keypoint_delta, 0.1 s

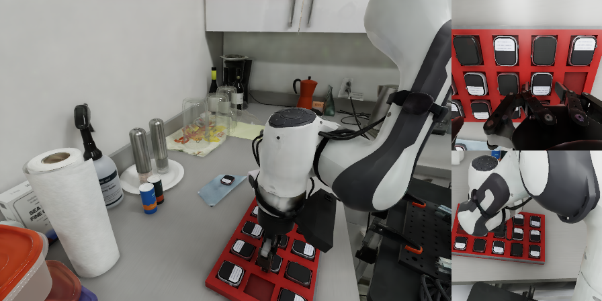R 106 451 323, 1 100 0, -45 0 -89, 55. Camera 483, 1 48 88, 100 -2 0

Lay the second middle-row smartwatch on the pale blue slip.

R502501499499500501498499501
